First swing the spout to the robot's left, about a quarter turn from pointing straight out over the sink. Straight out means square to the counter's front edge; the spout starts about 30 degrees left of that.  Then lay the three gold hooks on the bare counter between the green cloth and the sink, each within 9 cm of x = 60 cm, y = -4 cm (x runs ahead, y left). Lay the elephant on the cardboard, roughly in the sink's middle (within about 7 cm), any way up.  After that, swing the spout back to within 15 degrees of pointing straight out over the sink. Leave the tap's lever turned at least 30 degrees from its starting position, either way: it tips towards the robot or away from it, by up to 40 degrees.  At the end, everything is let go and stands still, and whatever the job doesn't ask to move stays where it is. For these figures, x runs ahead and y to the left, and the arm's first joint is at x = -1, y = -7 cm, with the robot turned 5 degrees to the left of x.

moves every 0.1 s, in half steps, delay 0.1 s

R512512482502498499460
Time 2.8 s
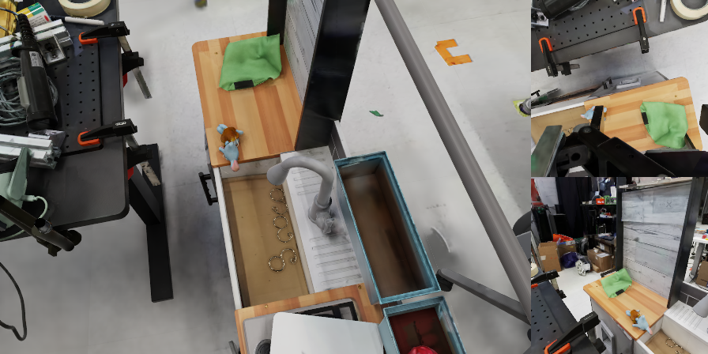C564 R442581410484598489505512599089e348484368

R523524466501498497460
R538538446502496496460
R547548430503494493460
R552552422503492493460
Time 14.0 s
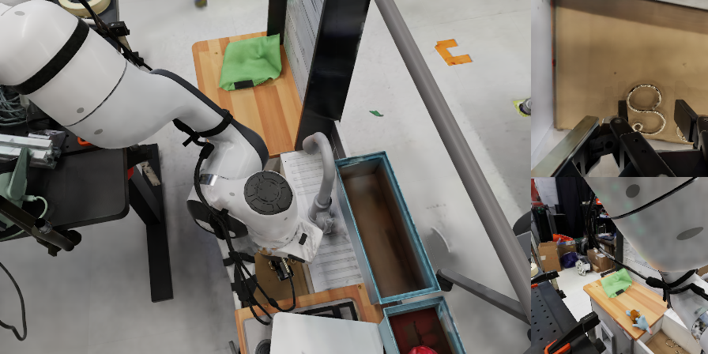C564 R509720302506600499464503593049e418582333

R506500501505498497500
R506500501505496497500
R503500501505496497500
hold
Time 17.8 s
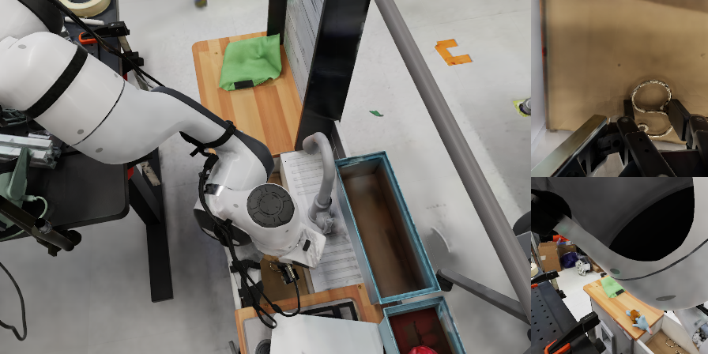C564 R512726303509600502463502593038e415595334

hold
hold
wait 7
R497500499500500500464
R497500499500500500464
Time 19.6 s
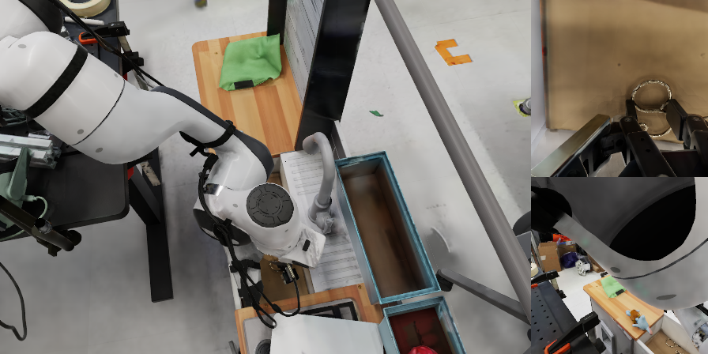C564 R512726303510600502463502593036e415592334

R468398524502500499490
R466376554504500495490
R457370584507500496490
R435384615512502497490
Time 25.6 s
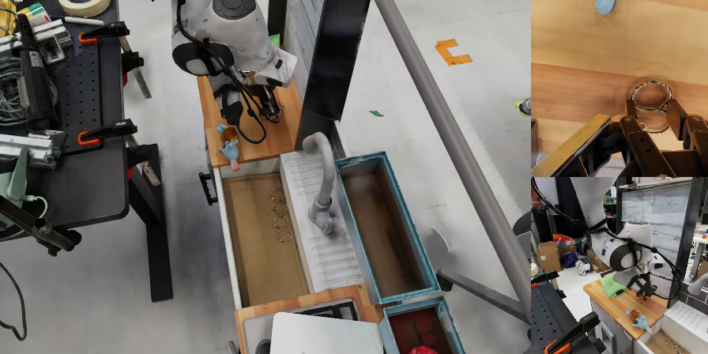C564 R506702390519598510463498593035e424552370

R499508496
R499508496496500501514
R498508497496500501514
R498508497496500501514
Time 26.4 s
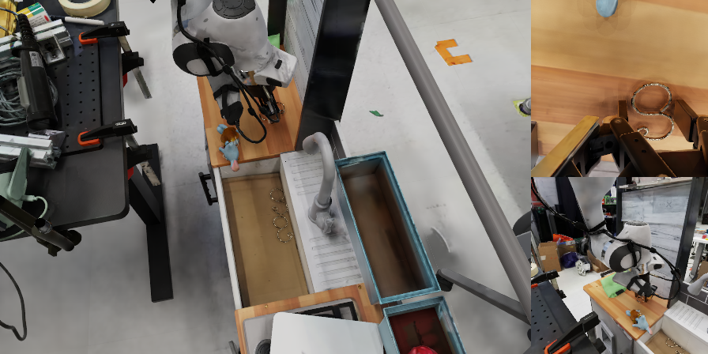C564 R506703390519598507463500593049e424553372

hold
R501474497
R501450494
R498442468500500500469
R490438442500498500469
R475452416500498500471
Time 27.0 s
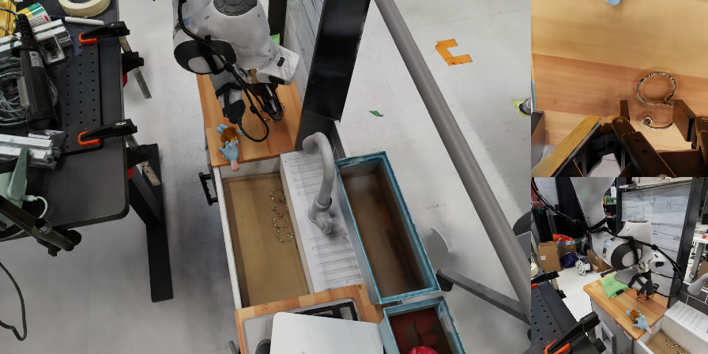C564 R508700388520598507464501593042e424551371

R466466402501494502481
R463476400502492499491
R464480406503488498500
R467480414503488498500
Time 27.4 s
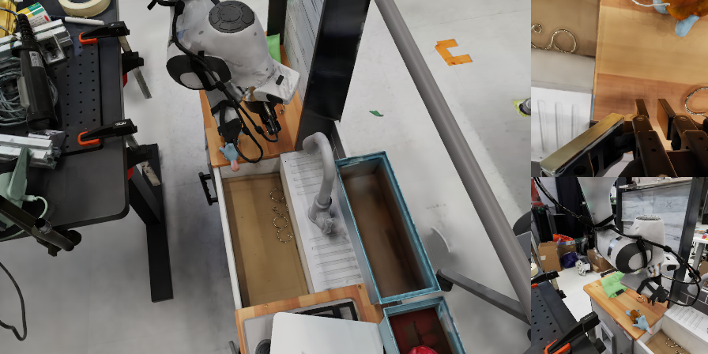C564 R506698372520598506465502594018e424548363

R470478419505488497500
R474476421504488495500
R474476421504488495500
R474476421504488495500
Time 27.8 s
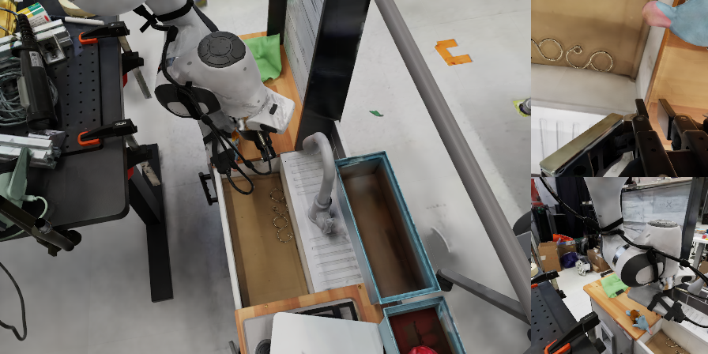C564 R504699357521598506464502593018e423547352

R474476421504488495500
R477476422503488493500
R479478421503486493500
R480480422503486493500
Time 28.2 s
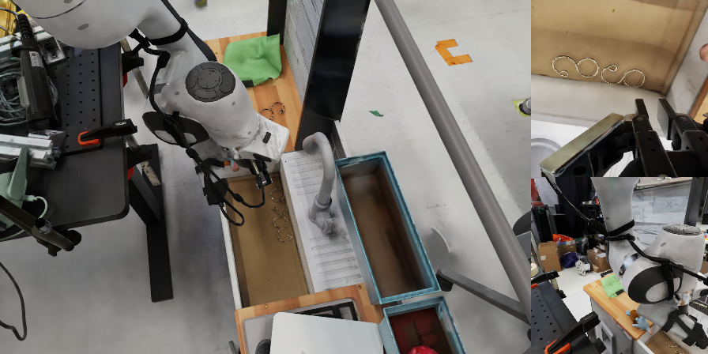C564 R501699343522597507462502593018e421547341

R480482422503488493500
R490494427503488493500
R502506434503488493500
R527528458504488495500
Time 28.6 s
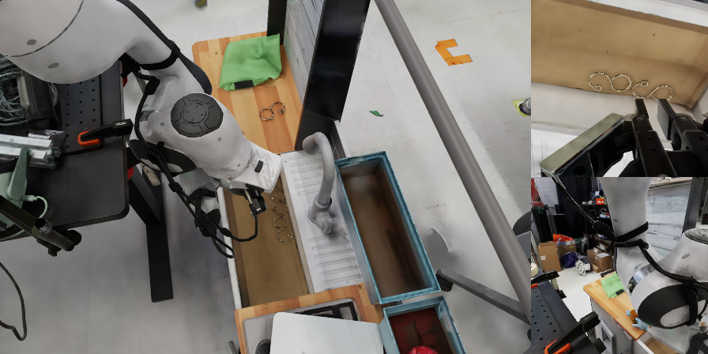C564 R499699328523597507460503592018e418548332

R551548478504488495500
R561566498504488495500
R562574507504488495500
R550560507502490496500
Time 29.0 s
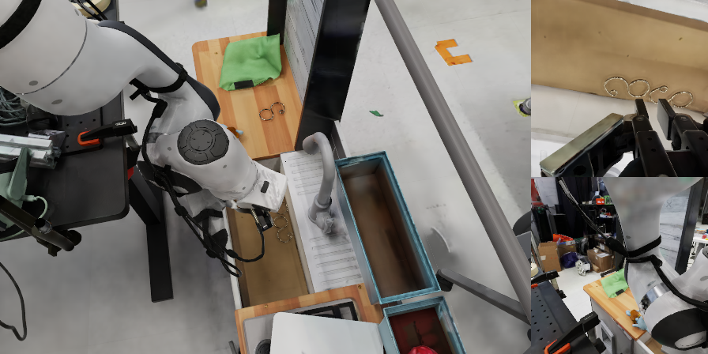C564 R503705324524597508459503591018e417556327

R541554504501492497500
R535544503501492497500
R533538502501492497500
R530530502501492497500
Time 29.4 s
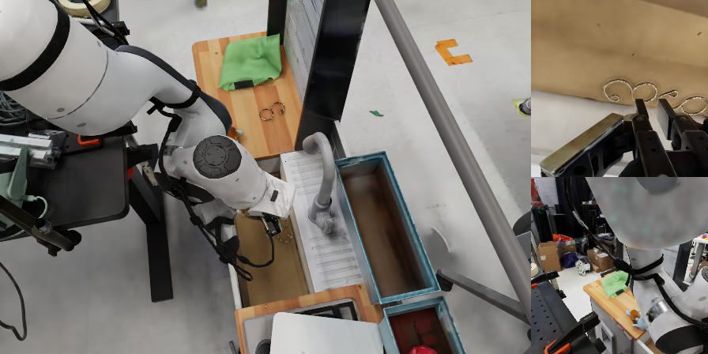C564 R507715325525596509458502591018e418567328

R526524502499492498500
R521514503499492498500
R518510502500492500500
R517510501500492500500
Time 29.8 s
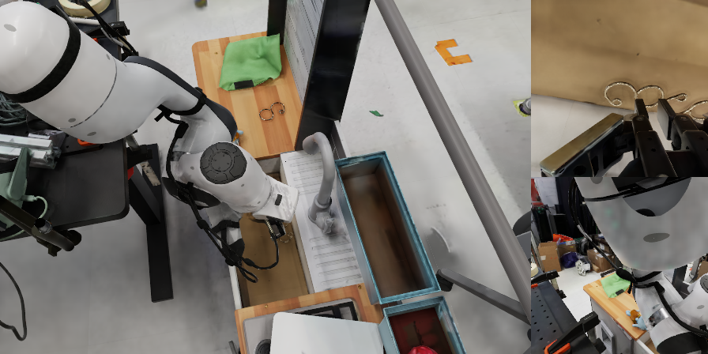C564 R509719325526596509458503591018e418573329

R517510501500492500500
R517512501500492500500
R517512503500492500500
R514506503500492500500
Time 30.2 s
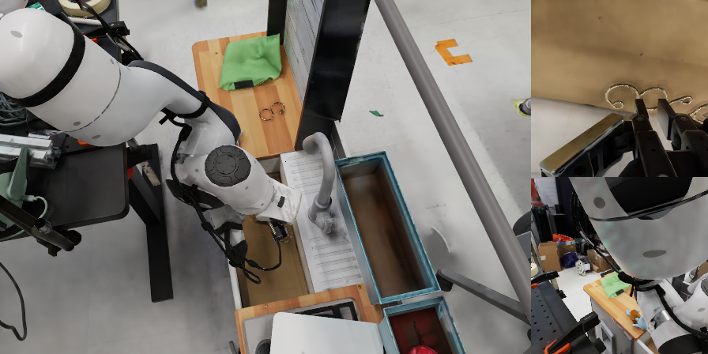C564 R510721325525596509458503591018e418576330

R511500502501492497500
R510496501502494499500
R508492502502494499500
R508492502500494500500
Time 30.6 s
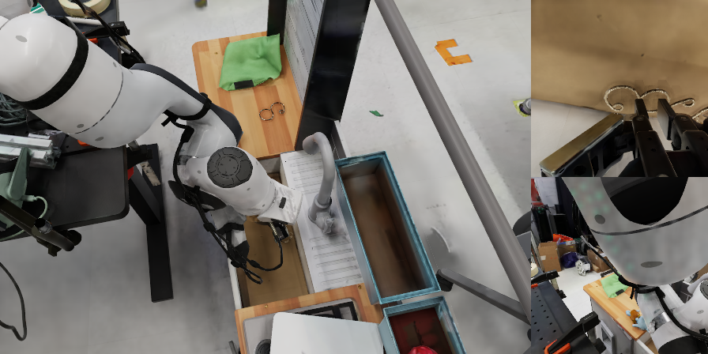C564 R511723325525596509458503591018e418578331

R508492502500494500500
R506492501500494500500
R502494499
hold
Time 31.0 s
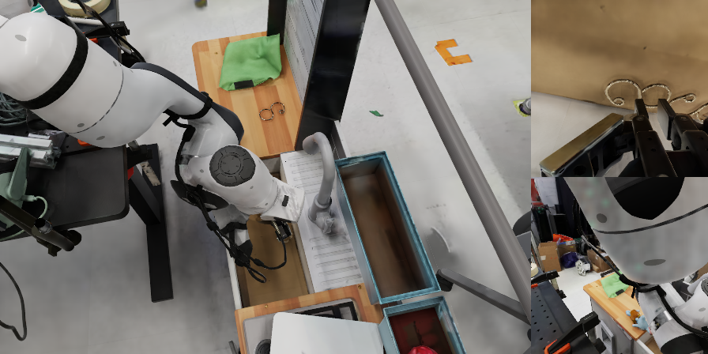C564 R512722325526596509456503590018e418579331

R498498497
hold
hold
hold
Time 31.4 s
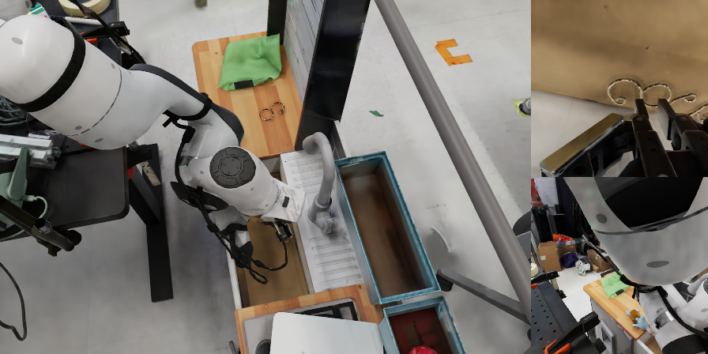C564 R512722325525596510455503589018e418579330

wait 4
R501510502
R507520503
R511528502
R516532502
R518534502
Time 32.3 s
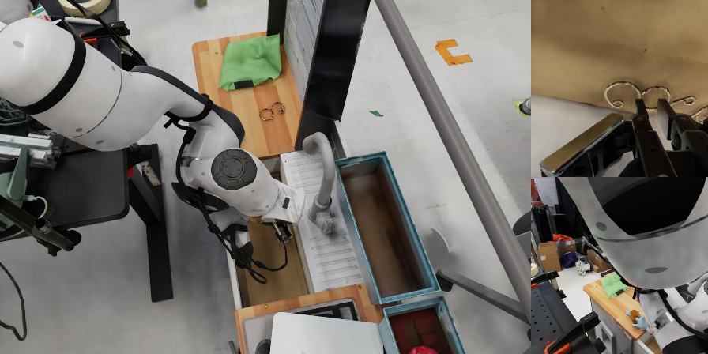C564 R512723325525596510455502589018e417580330

R520534501
R516532502
R510530501
R506526501
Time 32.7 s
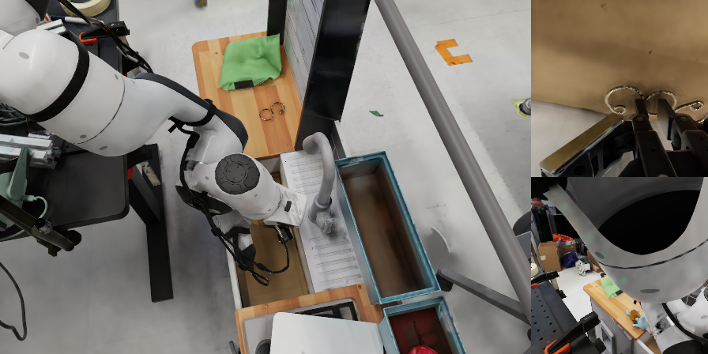C564 R513727326525596511455502589018e417585331

R503524501
R500520500
R498520501
R497520502497500499482
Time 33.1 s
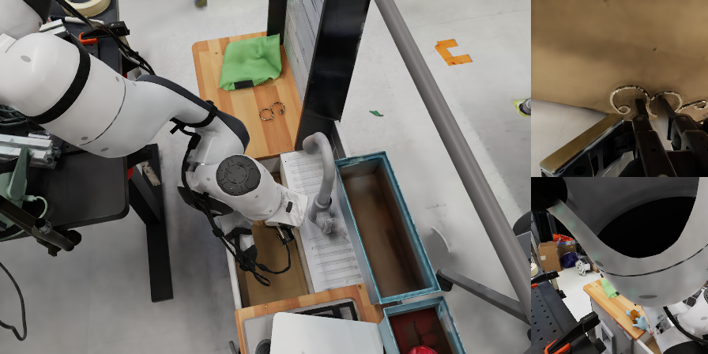C564 R514727325526596511455502589018e416586332

R497520502497500499482
R494520502497500499484
R493520504497500499494
R491520504498500501495
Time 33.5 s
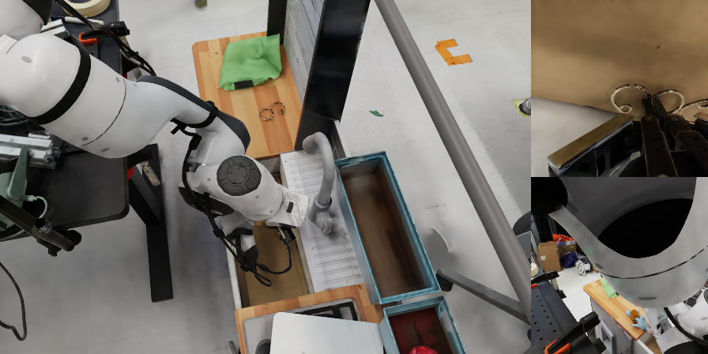C564 R515727325526596510455503589006e416587332

R491518504498500501495
R484498501
R478478500
R468442507499502498495
R458404513501506497495
R453374534503516493495
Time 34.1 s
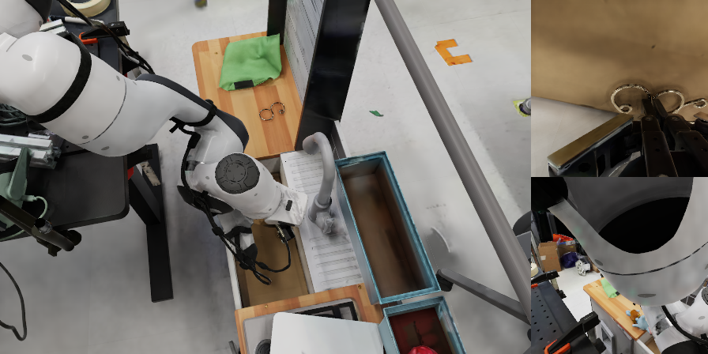C564 R514726326527596510455503589006e417584332

R446356553506526491495
R435350569509534492495
R438384551507528496495
R433384554505528497495
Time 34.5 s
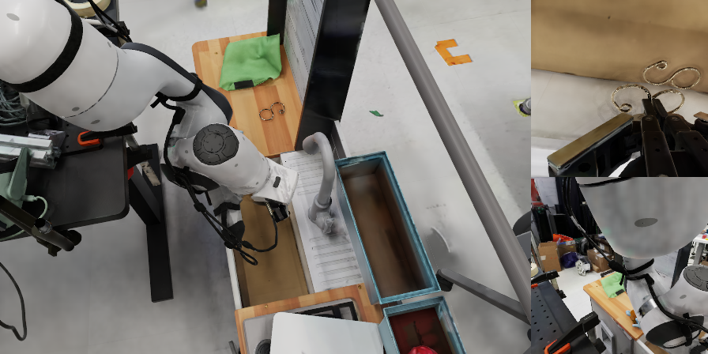C564 R512712335534593511463502593006e419568331

R438388548504530495495
R442386550504532492495
R452408532501524494495
R460432512499518498495
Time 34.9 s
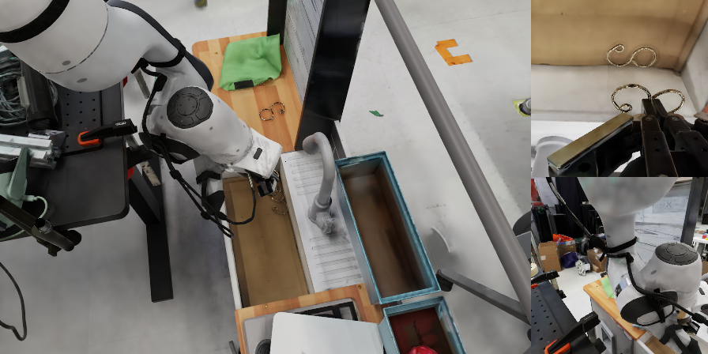C564 R507701345538592511473499596006e420556334

R470452491497514499495
R479462483497512499495
R483468482497510499495
R487470484498508497495
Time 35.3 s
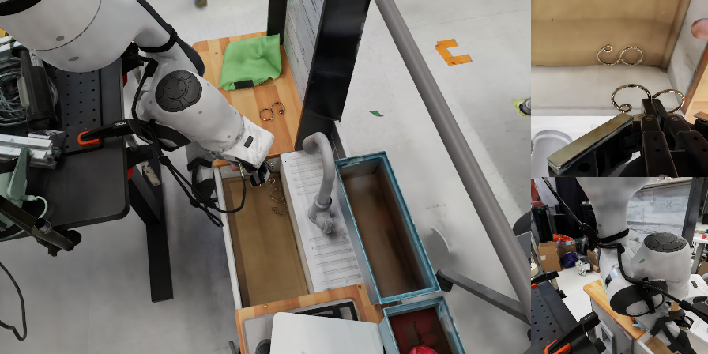C564 R504697346538592510477499597006e420550336

R487474492499506498495
R487482499
R491490504
R495498503
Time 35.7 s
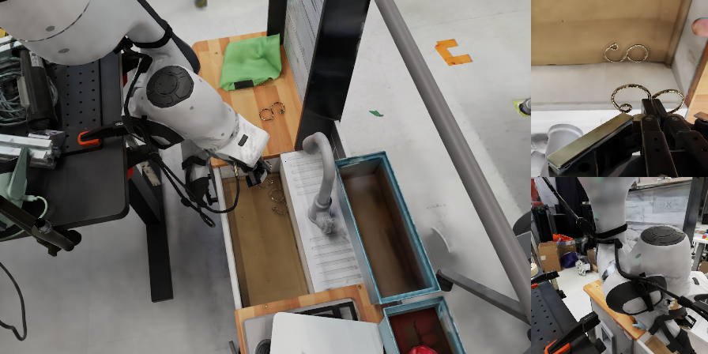C564 R503694344540591509480500598006e419547336

hold
R503506501
R504506499
R504504499
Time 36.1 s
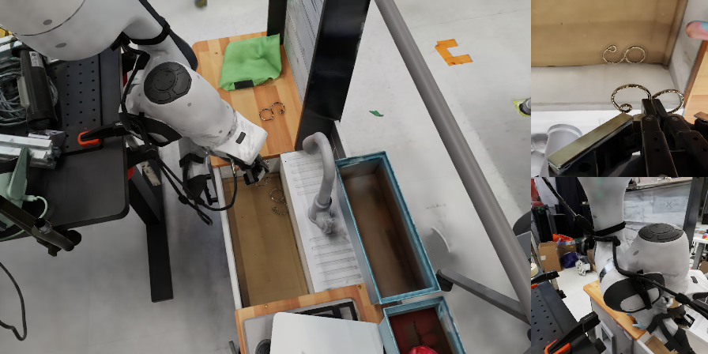C564 R502693345539592509480499598006e419546337

R504504499
R504504499
R504504499
R504504499
R504504499
R499504517500492500495
R496504534500484500495
R493504562500472500495
R490502583500462500495
R495502597500456500495
R498502602500452500495
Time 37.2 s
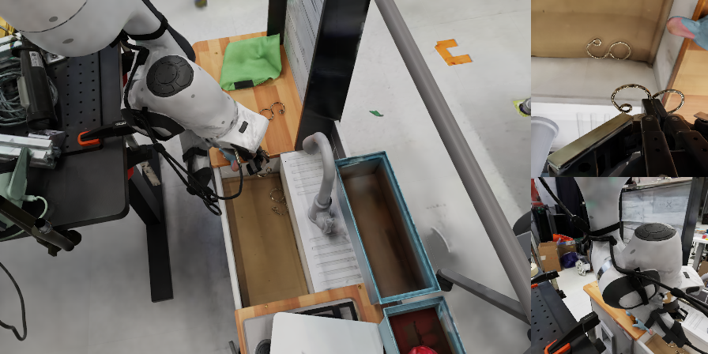C564 R502693353539591512469500595006e419546338

R491498599499452503495
R486496595499452503495
R479492591499452503495
R470490589499450503495
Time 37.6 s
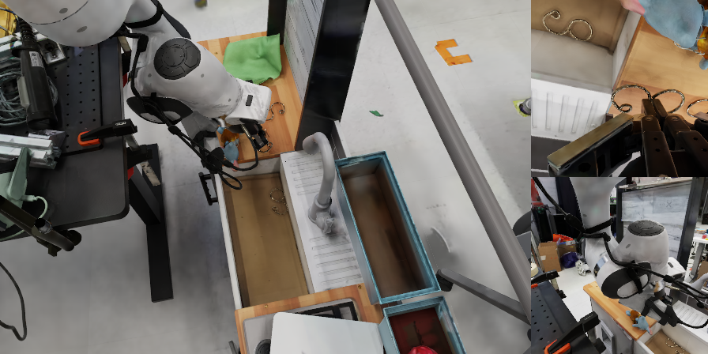C564 R502693368536591521450500586006e420546339

R457492586499450503495
R445494584499450503495
R439500581499452503495
R440504573499454503495
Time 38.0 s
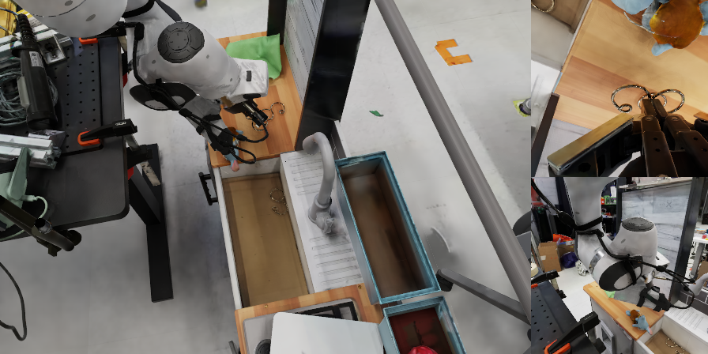C564 R497692382531591528432501573006e420546340

R450504555499464503495
R464514540499470503495
R475524531499476503495
R482528527499480503495
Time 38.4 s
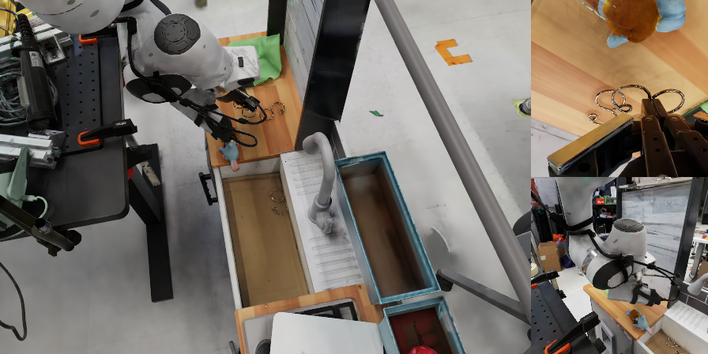C564 R490694390526591532421501562006e420547341

R490524521501484502495
R497524514501488502495
R504522509500490500495
R506522506500492500495
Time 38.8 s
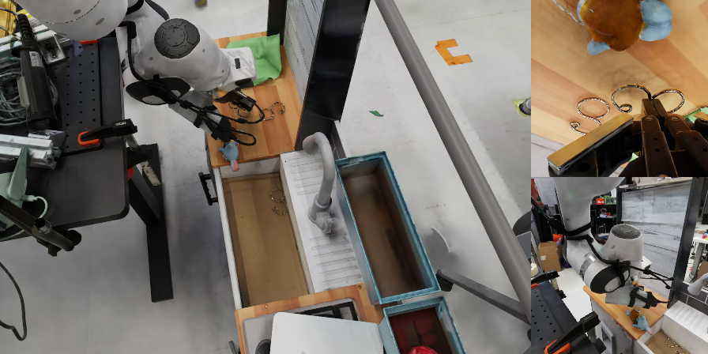C564 R488697392523591533419500558006e421549341

R508520504500492500495
R508520504500492500495
R507522503500492500495
R507518503500492500495
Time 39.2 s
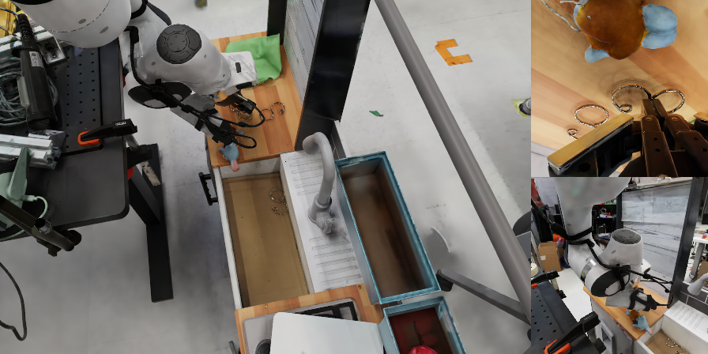C564 R488700392523591534418499558006e421552340

R507512503498492501495
R507508503498492501495
R506504501497492499495
R504504502498492501495
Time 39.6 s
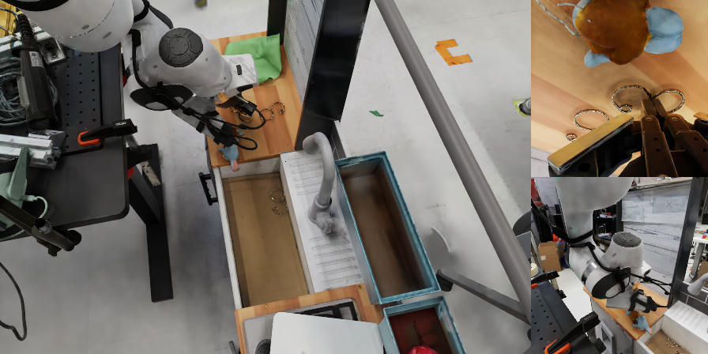C564 R488702393523591534418499558006e422554340

R503504501498492501514
R503504501498494501514
R500504500500496500514
R501502502500498500505
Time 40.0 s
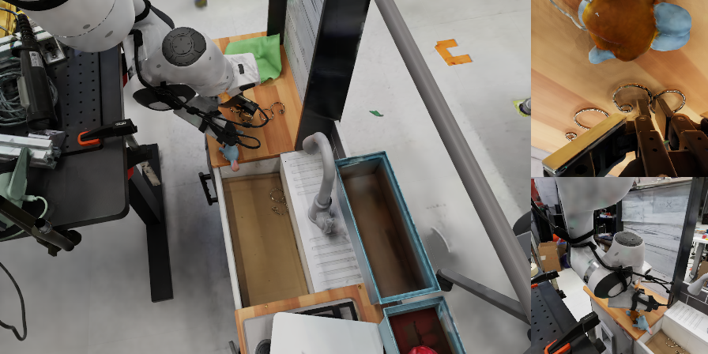C564 R489702393522592533417500555017e422554340

hold
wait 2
R499478498
R499454496
R513450472501510502500
